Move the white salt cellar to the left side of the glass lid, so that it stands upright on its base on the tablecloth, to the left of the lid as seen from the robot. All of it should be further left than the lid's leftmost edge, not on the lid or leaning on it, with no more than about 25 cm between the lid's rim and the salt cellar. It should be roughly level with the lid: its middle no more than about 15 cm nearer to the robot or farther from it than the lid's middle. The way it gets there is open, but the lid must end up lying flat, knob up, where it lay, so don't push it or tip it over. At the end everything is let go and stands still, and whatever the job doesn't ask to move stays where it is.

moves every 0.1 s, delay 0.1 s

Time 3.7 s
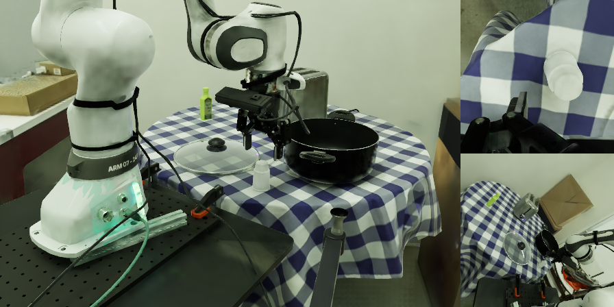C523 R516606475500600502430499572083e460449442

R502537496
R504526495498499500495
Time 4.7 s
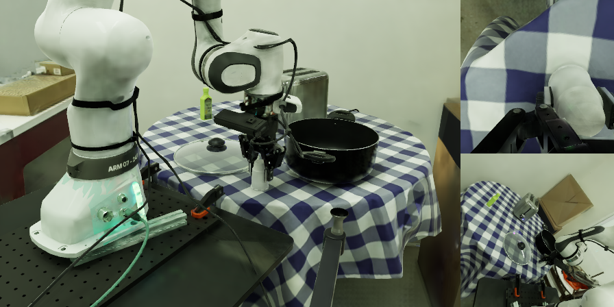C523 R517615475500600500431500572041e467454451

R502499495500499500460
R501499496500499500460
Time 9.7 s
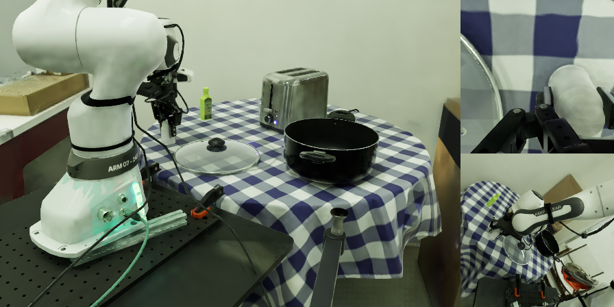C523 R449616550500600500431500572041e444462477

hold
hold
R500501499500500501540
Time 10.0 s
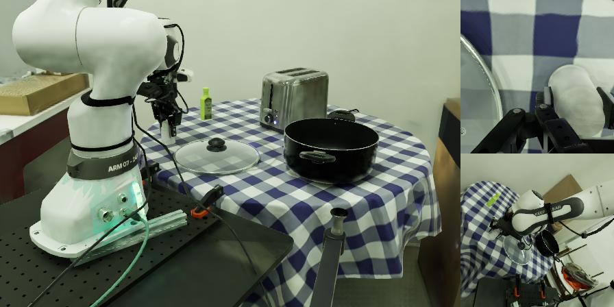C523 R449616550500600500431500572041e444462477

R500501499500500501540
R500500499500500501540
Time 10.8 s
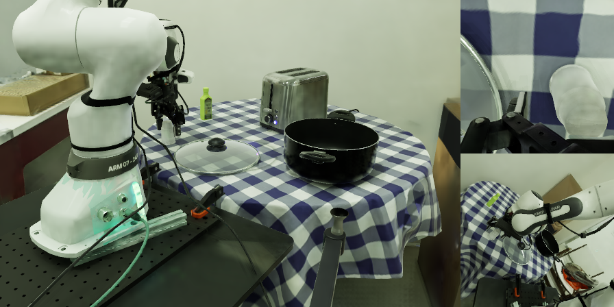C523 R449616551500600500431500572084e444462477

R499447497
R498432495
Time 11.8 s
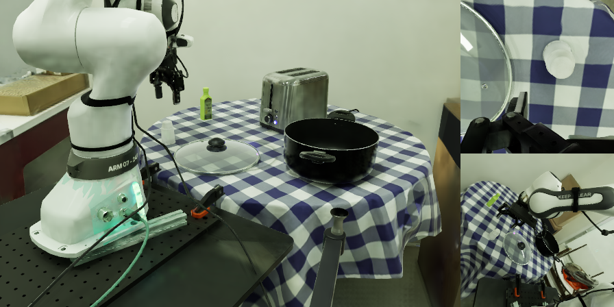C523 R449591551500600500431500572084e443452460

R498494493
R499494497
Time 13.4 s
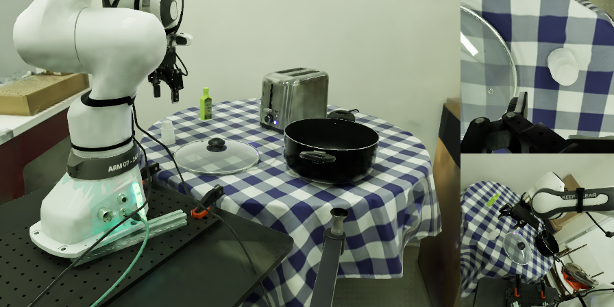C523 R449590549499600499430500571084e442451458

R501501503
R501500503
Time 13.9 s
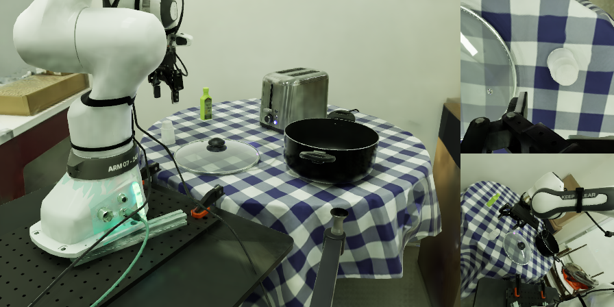C523 R449590550499600499430500571084e443451458

hold
hold
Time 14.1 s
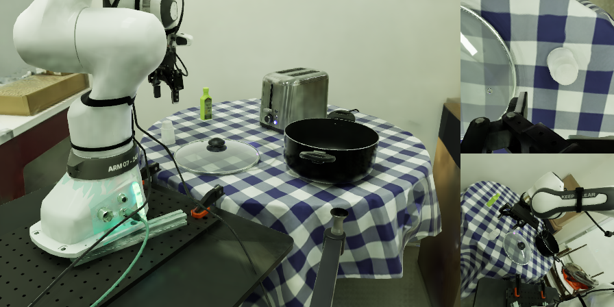C523 R449590550499600499430500571084e443451458

hold
hold
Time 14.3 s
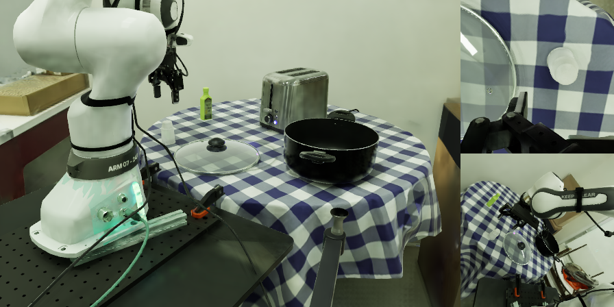C523 R449590550499600499430500571084e443451458

hold
hold
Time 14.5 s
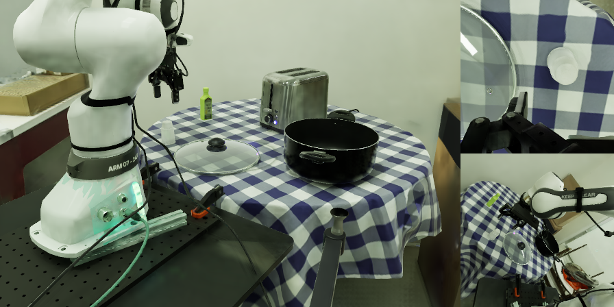C523 R449590550499600499430500571084e443451458

hold
hold
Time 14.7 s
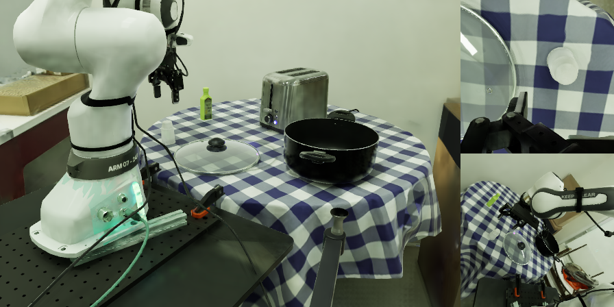C523 R449590550499600500430500571084e443451458

hold
hold
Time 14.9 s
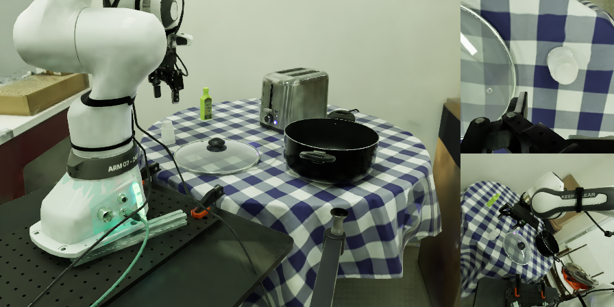C523 R449590550499600500430500572084e443451458

hold
hold
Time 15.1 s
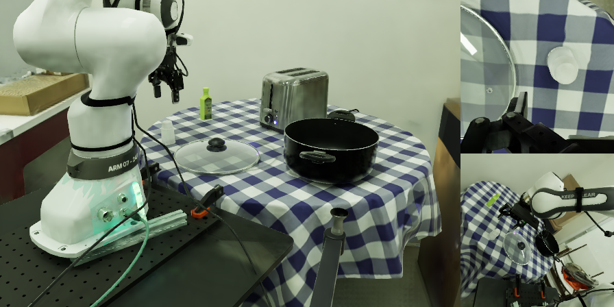C523 R449590550499600500430500572084e443451458

done
